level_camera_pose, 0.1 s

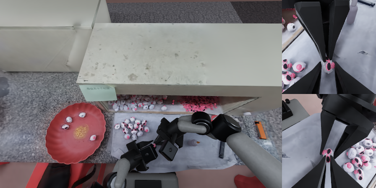R 57 498 24, -57 74 -36, -74 -26 62, 7. L 39 515 13, 73 53 44, 45 11 -89, 24. Camera 538, -1 90 43, 100 1 0
R514625256443574464426474562007 L510629253573553544545511411024

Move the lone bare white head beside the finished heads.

R514626256444575465426475563003 L510628253573552544545511411019
